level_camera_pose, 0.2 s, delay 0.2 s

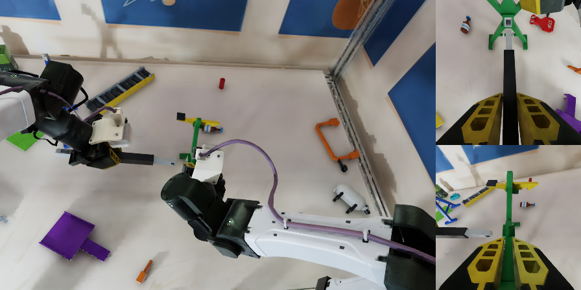R 18 579 305, -15 48 86, 98 18 7, 10. L -159 580 322, 56 83 4, 8 -1 -100, 18. Camera 699, 10 84 54, 99 -12 0
R504645326485548586598518507010 L460645331556583504508499400018

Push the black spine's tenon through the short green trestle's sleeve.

R505645326486549586598517507000 L463645332556583504508500400005
